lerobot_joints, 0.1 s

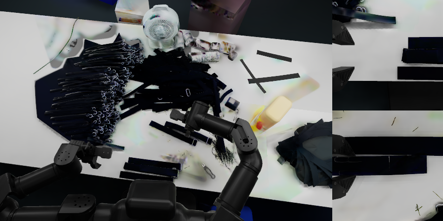R joints -99 -34 115 -93 -72 64 23, 468 -177 30, -2 0 -100, 94 -35 -2, 35. L joints -47 96 -57 -151 5 52 -72, 256 315 111, 0 -1 -100, -100 9 0, 42. Camera 79 -48 1267, 39 1 -92, 5 -100 1
{"right_j1.pos": -99.5, "right_j2.pos": -33.9, "right_j3.pos": 115.0, "right_j4.pos": -93.3, "right_j5.pos": -72.0, "right_j6.pos": 64.3, "right_j7.pos": 23.5, "right_grip.pos": 32, "left_j1.pos": -47.1, "left_j2.pos": 96.4, "left_j3.pos": -57.2, "left_j4.pos": -151.0, "left_j5.pos": 4.8, "left_j6.pos": 51.7, "left_j7.pos": -72.3, "left_grip.pos": 39}

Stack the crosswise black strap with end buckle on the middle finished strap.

{"right_j1.pos": -104.5, "right_j2.pos": -35.7, "right_j3.pos": 112.9, "right_j4.pos": -98.0, "right_j5.pos": -75.5, "right_j6.pos": 68.9, "right_j7.pos": 22.9, "right_grip.pos": 0, "left_j1.pos": -47.1, "left_j2.pos": 96.4, "left_j3.pos": -57.2, "left_j4.pos": -151.0, "left_j5.pos": 4.8, "left_j6.pos": 51.7, "left_j7.pos": -72.3, "left_grip.pos": 39}
